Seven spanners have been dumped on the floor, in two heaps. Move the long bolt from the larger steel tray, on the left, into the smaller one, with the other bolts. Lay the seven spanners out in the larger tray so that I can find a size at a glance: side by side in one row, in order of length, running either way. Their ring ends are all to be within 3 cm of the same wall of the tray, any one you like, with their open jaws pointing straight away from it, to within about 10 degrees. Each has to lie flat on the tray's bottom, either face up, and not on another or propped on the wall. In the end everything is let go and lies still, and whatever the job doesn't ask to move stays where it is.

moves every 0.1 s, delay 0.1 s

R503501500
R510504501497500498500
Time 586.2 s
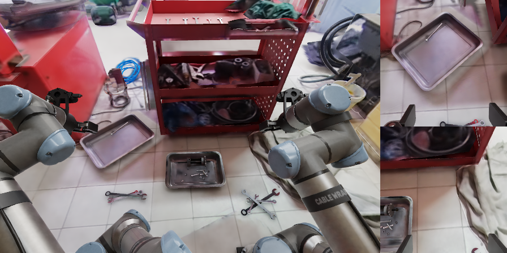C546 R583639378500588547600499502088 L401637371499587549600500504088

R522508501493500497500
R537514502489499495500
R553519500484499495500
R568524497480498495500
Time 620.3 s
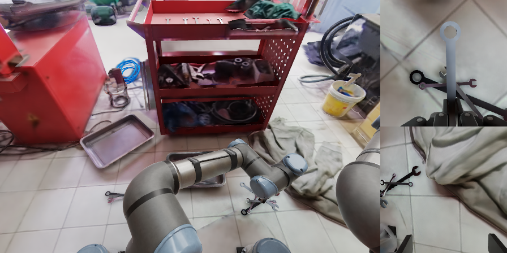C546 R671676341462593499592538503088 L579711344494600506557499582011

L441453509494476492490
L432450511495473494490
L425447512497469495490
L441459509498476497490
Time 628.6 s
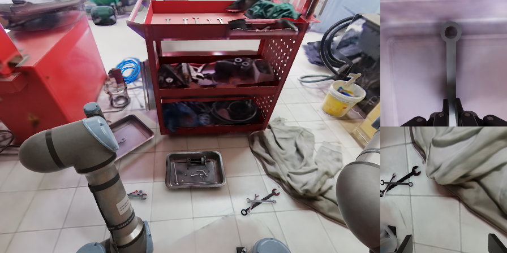C546 R671676341462593499592538503088 L382736429502600501432501573011

L500508499
L500507499
L500505499
L500504499
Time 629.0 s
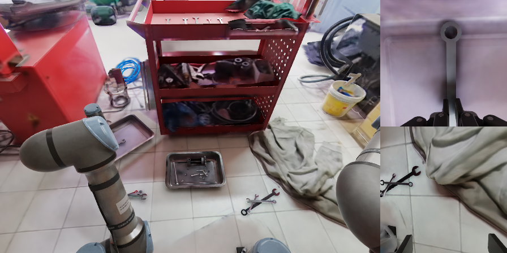C546 R671676341462593499592538503088 L382738429502600501432501573011

L500503499
L500502499
L500502499500500501514
L500501500500500501506
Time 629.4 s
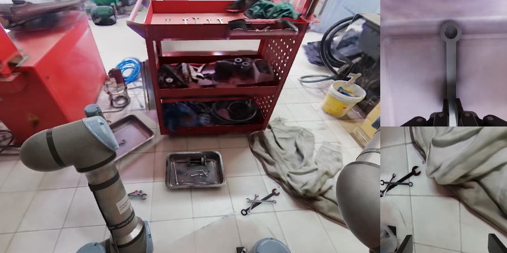C546 R671676341462593499592538503088 L382739429502600501432501573011

L500501500500500501506
L501500500500500500506
hold
hold
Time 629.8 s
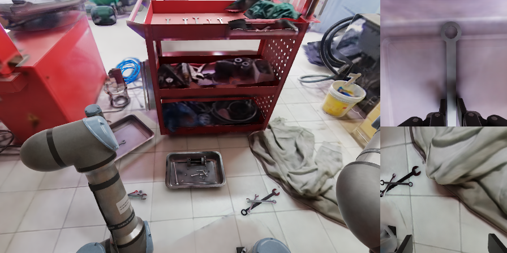C546 R671676341462593499592538503088 L381739429501600501432500573017

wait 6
L499497501
L499494501
L499486501
L499479501
L499464501
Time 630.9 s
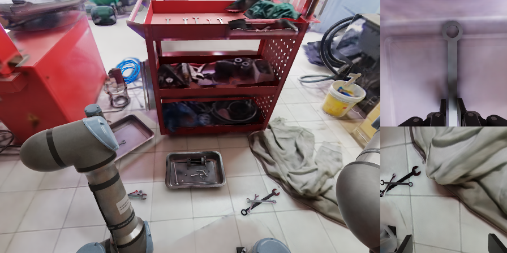C546 R671676341462593499592538503088 L382737429502600501432501573017

L499451500
L505438492500504501506
L511429484499508502506
L522428470499516502506
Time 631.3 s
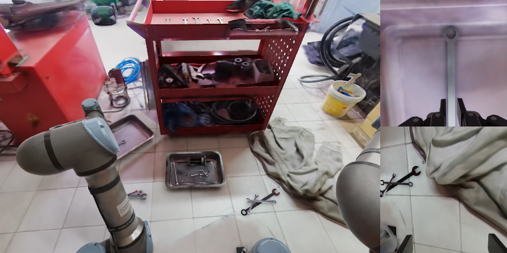C546 R671676341462593499592538503088 L382725428502600501433501574017

L531429458499523502506
L539434448500528501500
L532453456500523501500
L535456452500525501500
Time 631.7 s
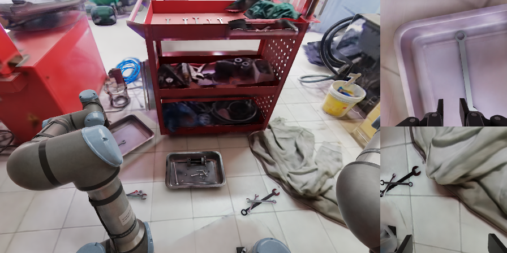C546 R671676341462593499592538503088 L390709419501600500448500586023

L537457449500526501500
L542454443500529500500
L545451438500532500500
L536462451500525500500
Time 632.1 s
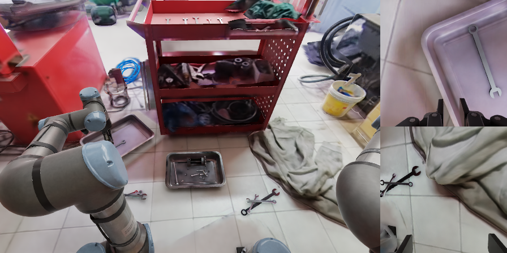C546 R671676341462593499592538503088 L400698407500600500468500595023

L537461449500526500500
L538460447500527500500
L542455442500530500500
L534464454500524500500
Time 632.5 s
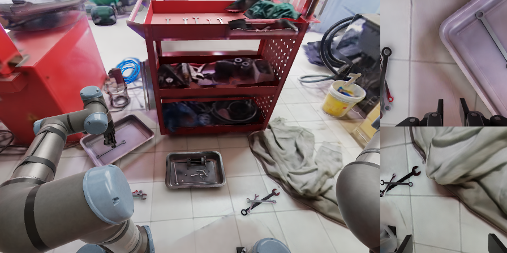C546 R671676341462593499592538503088 L409688395500600500490500600023

L524475467500517500500
L514486481500509500500
L507494490500505500500
L503497495
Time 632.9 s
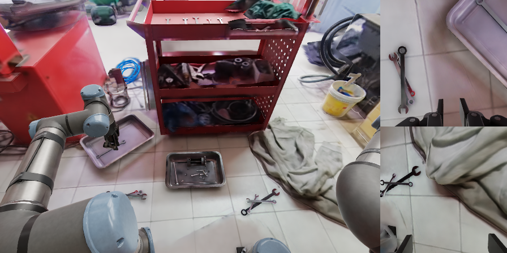C546 R671676341462593499592538503088 L415682388500600500504500600023

L502499497
hold
hold
hold
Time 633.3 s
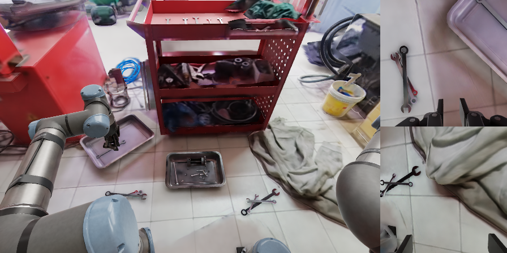C546 R671676341462593499592538503088 L416681387500600500505500600023

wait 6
L501501502500501500500
L507501506500505500500
L517502512500512500500
L530503519500520500500
L544504525500529500500
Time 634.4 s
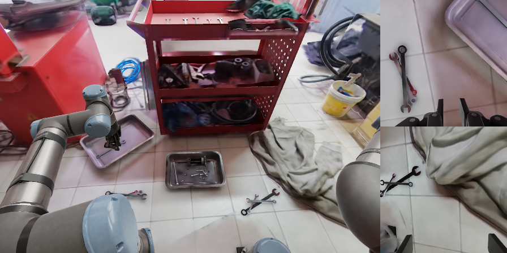C546 R671676341462593499592538503088 L417682388500600500509500600023

L559507531500538500500
L574509535500546500500
L590513536500554500500
L607516536500560500500
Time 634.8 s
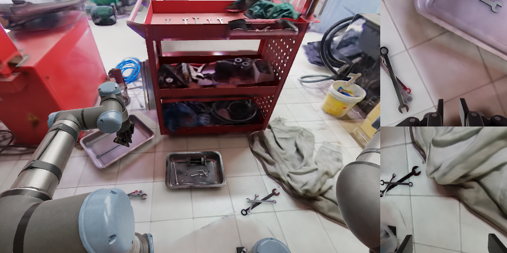C546 R671676341462593499592538503088 L430684396500600499537500593023

L622521532501566500500
L598517523501552500500
L609520516501555500500
L622524509500559500500
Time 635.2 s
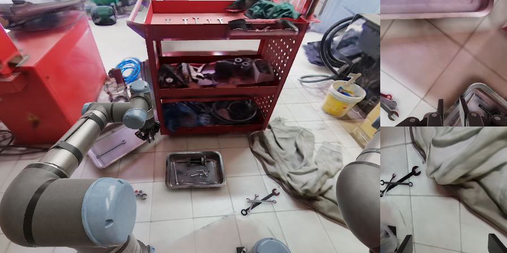C546 R671676341462593499592538503088 L458689405500600500580500560023

L599520505500547500500
L616525497500554500500
L630530487500559500500
L606525487500548500500
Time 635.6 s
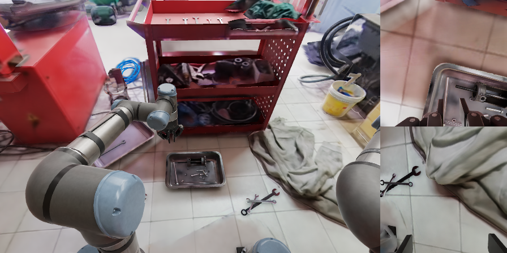C546 R671676341462593499592538503088 L485694407500600499598500520023

L622531476500555500500
L634536463501560500500
L608529467501548500500
L620535454501554500500
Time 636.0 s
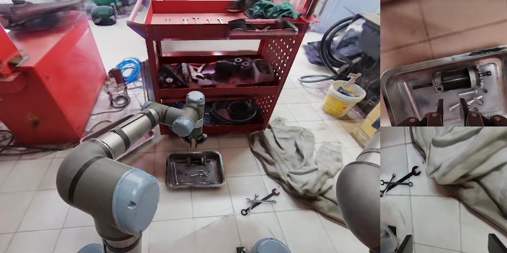C546 R671676341462593499592538503088 L515702402500600500596500473023

L626539440500557500500
L601532449500546500500
L608536436500550500500
L610539425500552500500
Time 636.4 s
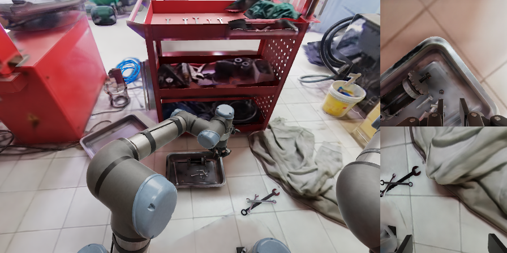C546 R671676341462593499592538503088 L542711391500600500577500436023

L586532438500542500500
L589535428500544500500
L587537422500545500500
L587539414500546500500
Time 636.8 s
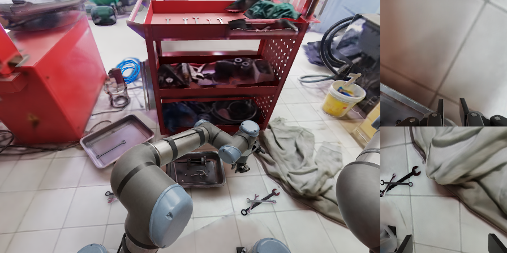C546 R671676341462593499592538503088 L566719376500600500548500412023

L567530431500536500500
L560529432500534500500
L551526438500530500500
L543523444500526500500
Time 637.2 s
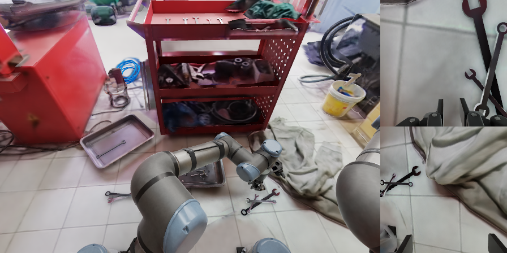C546 R671676341462593499592538503088 L583727359500600500518500402023

L534518455500521500500
L522512470500514500500
L513507482500508500500
L507503491500504500500
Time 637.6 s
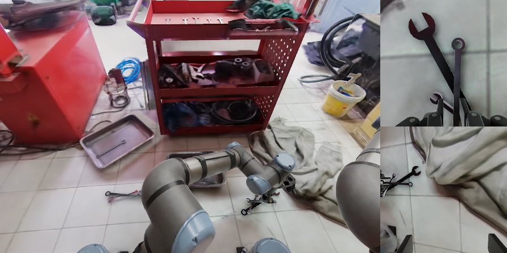C546 R671676341462593499592538503088 L591731349500600500502500400023

L504501495
L502500498
hold
hold
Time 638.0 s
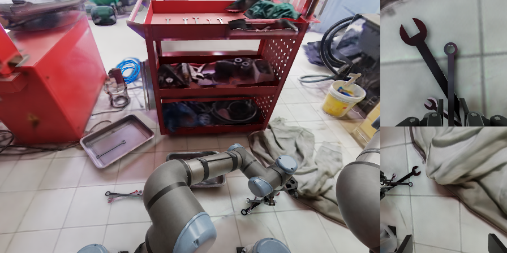C546 R671676341462593499592538503088 L592732348500600500500500400023

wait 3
L499503500
L498505500
L498507500500501500500
L497508500
L497507500
L497507500
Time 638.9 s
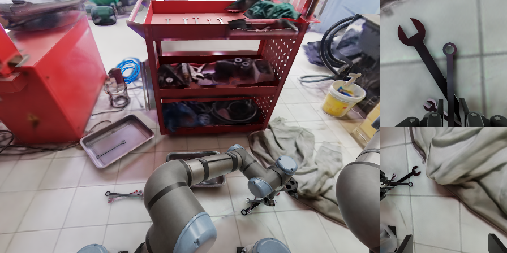C546 R671676341462593499592538503088 L592733348500600500499500400023

L498507501
L499507501
L499506501
L499506501
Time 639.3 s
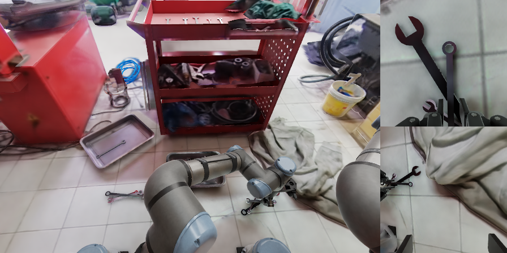C546 R671676341462593499592538503088 L591734348500600500499500400023

L499505500
L499505500
L499505500
L499505500
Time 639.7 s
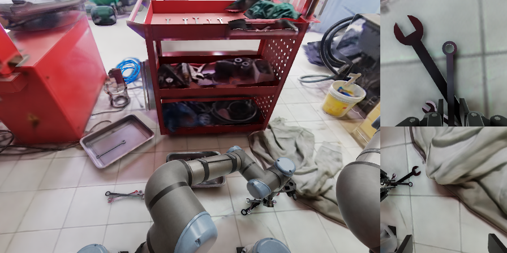C546 R671676341462593499592538503088 L591735348500600500499500400023

L499505501
L499505501
L499505501
L499505501
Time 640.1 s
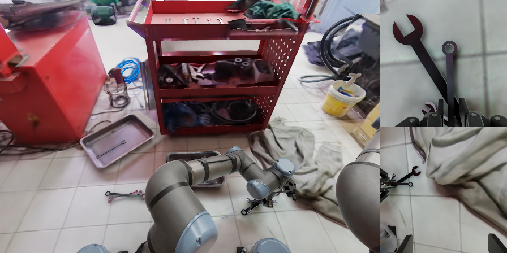C546 R671676341462593499592538503088 L591736348500600500499500400023

L499505500
L499504500
L499504500
L499503500
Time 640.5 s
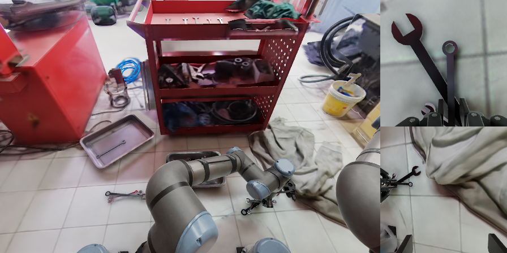C546 R671676341462593499592538503088 L591737348500600500499500400023

L499502500
hold
hold
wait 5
L501500501500500500478
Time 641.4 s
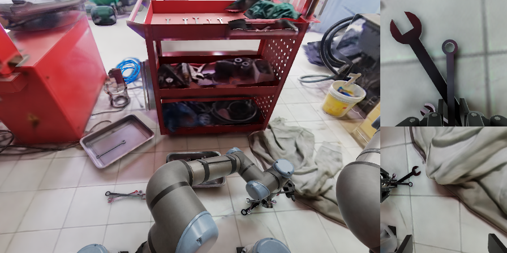C546 R671676341462593499592538503088 L591738348500600500499500400023

L501500500500500500478
L501500500500500500478
hold
L501499500500500500492
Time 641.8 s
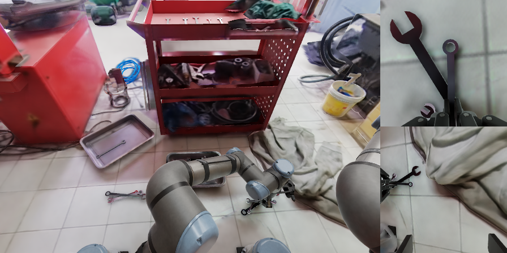C546 R671676341462593499592538503088 L591738348500600500499500400009

L500499500500500500492
L500500500500500500492
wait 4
L500497500
L500495500
L500487500
L500479500
L500462500
L501449500
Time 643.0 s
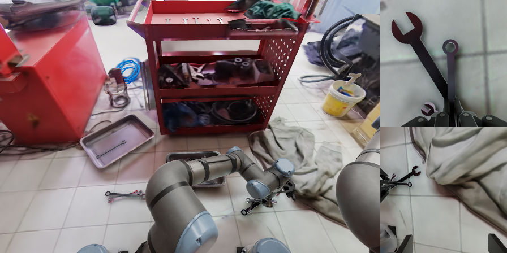C546 R671676341462593499592538503088 L591735348499600499499499400009

L490436502501496499492
L480427504501492500492
L463426507501484500492
L449427509500477500492
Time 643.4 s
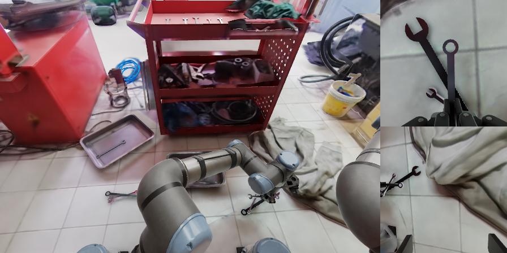C546 R671676341462593499592538503088 L588720348500600500503500400009

L455446507500480500492
L446451508500477500492
L440453509500475500492
L431451510500471500492
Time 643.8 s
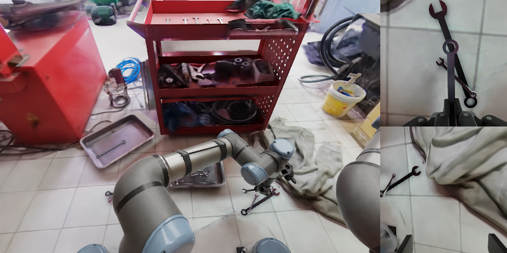C546 R671676341462593499592538503088 L578708350499600500519500402009

L424448511500468500492
L440460508500475499492
L438459509500474499492
L436458509500474500492
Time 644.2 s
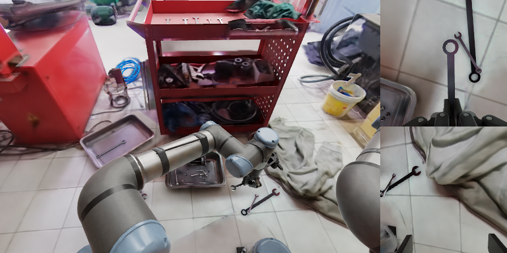C546 R671676341462593499592538503088 L562697352499600500542500409009

L429453510500471500492
L423449511500468500492
L440460508500475500492
L438459509500474500492
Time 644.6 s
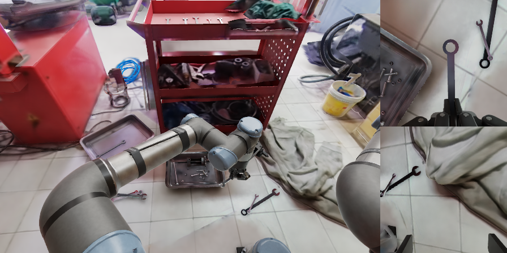C546 R671676341462593499592538503088 L543684354500600500564500424009

L436458509500473500492
L429454510500471500492
L423450511500468500492
L440461508500475500492
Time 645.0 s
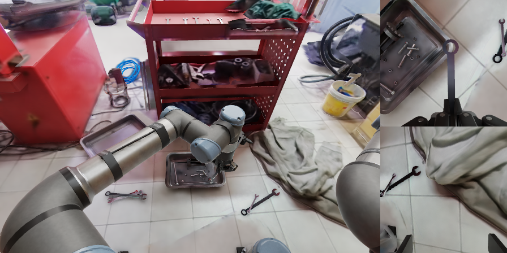C546 R671676341462593499592538503088 L528674356500600500580500440009

L438460508500475500492
L436458509500474500492
L449467507500479500492
L463476504500485500492
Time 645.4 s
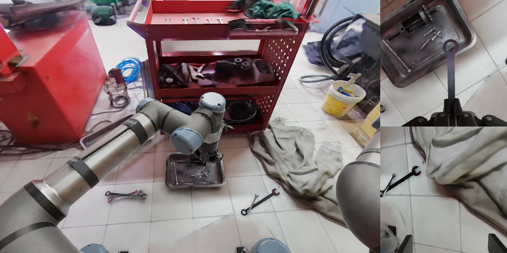C546 R671676341462593499592538503088 L513664358500600500591500459009

L478486502500491500492
L489492501500495500492
L495496500
L497497500
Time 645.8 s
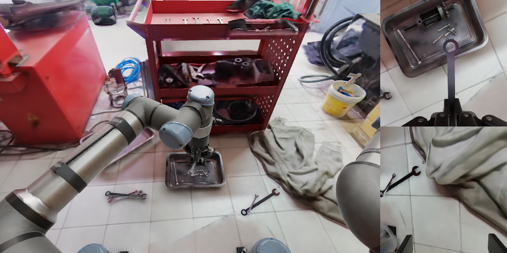C546 R671676341462593499592538503088 L508661358499600499594500466009

L499498500
hold
hold
hold
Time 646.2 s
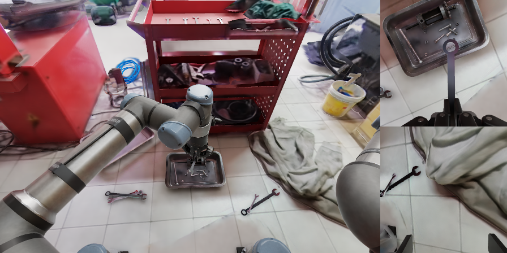C546 R671676341462593499592538503088 L507661358500600500594500467009

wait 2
L500501503500499500492
L497504511500495500492
L493507524500489500492
L486513540500480500492
L477518557501471501492
L468524573501463501492
L456530587501455501492
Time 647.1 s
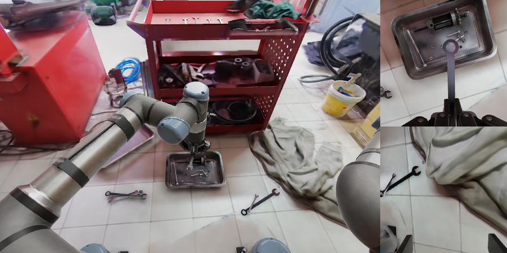C546 R671676341462593499592538503088 L503664368499600500599501484009

L444535598501448501492
L430541606501442502492
L442533583500454501492
L430537586500450501492
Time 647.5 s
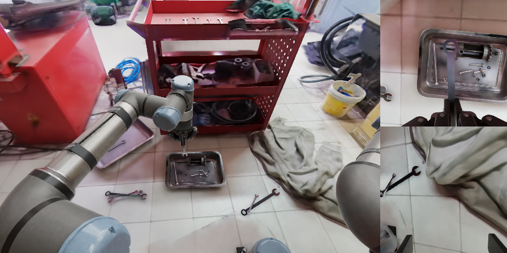C546 R671676341462593499592538503088 L491671388498600500598501521009

L417541588500446501492
L431534569500456501492
L415540575501450502492
L400546576501445502492
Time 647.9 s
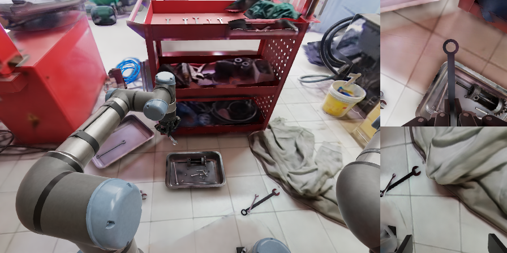C546 R671676341462593499592538503088 L471681409498600499578502562009

L418538561501455502492
L401544563501449502492
L387549561501445502492
L407540547500455501492
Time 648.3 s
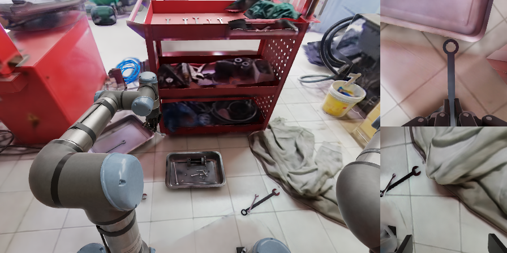C546 R671676341462593499592538503088 L448691424496600499546503589009

L393546546501450502492
L383550541501447502492
L405540531501458502492
L394545527501454502492
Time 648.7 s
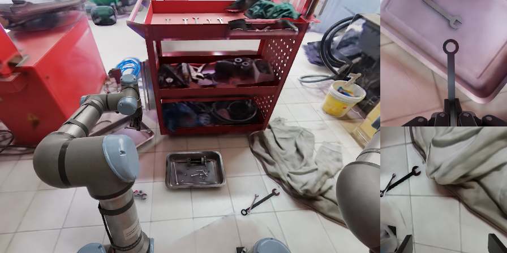C546 R671676341462593499592538503088 L422702435495600498505502600009

L389547522500453502492
L381550518500450502492
L405540512500461501492
L407539507501462501492
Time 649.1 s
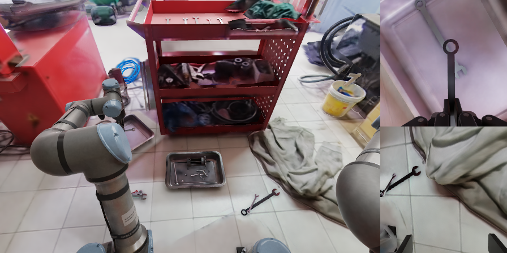C546 R671676341462593499592538503088 L396712439495600496467502595009

L414537502501465501492
L419536499501467502492
L428532497500471502492
L445525497500477501492
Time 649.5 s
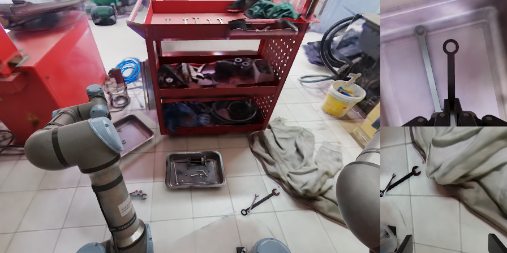C546 R671676341462593499592538503088 L376720439495600496442501582009

L464517497500485501492
L479510498500491500492
L489506499500495500492
L494503499
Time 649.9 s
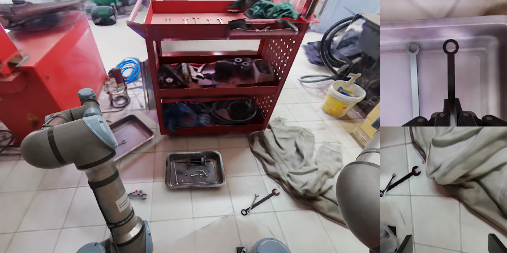C546 R671676341462593499592538503088 L368724438495600495433500574009

L497502500
L498502500
L499502500
hold
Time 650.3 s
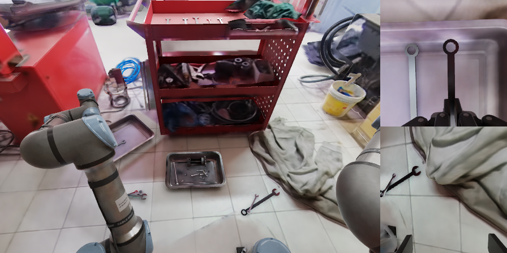C546 R671676341462593499592538503088 L367724438495600495432500573009

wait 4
L500504500
L500508500
L500513499
L500516499500500499492
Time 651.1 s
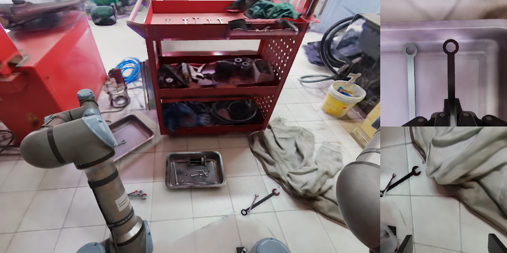C546 R671676341462593499592538503088 L367726438495600495432500573009

L500518499
L500519499
L500516499
L501513499
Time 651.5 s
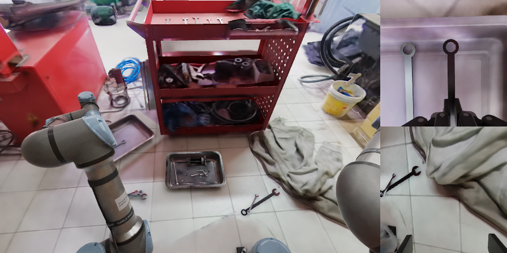C546 R671676341462593499592538503088 L367730438495600495432500573009

L501514499
L501516499
L500517499
L500517499
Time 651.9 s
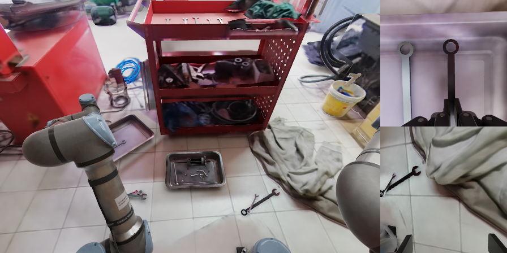C546 R671676341462593499592538503088 L367733438496600495432500573009

L500515499
L500513499
L500511499
L500510499
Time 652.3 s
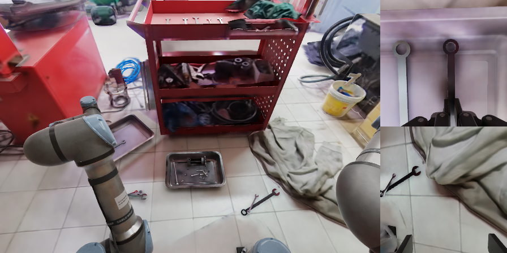C546 R671676341462593499592538503088 L367736438496600495432500573009

L501508499
L501507499
L501505499
L501504499
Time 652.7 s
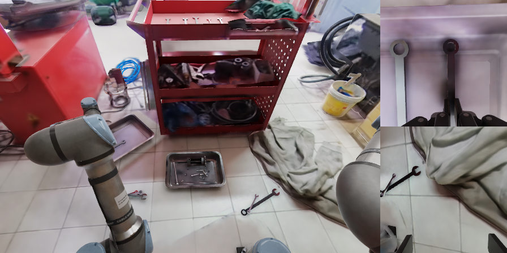C546 R671676341462593499592538503088 L367738438496600495432500573009

L500503499
L500502499
L500501499500500500514
L500500500500500500507
